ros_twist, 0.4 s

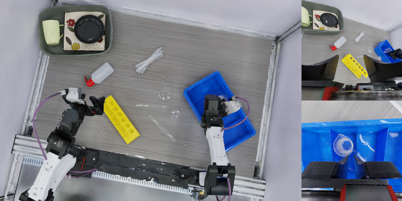R 344 -321 64, 46 -47 -75, -76 -64 -7, 17. L 271 236 271, 89 -13 -43, 2 -94 33, 86. Camera 147 -22 1526, 12 1 -99, 18 -98 1

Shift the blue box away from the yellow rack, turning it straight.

right_twist: {linear: {x: -0.001, y: -0.001, z: -0.002}, angular: {x: 0.01, y: 0.00, z: 0.00}}
right_gripper: {position: 0.016}
left_twist: {linear: {x: 0.000, y: 0.000, z: 0.000}, angular: {x: 0.00, y: 0.00, z: 0.00}}
left_gripper: {position: 0.086}
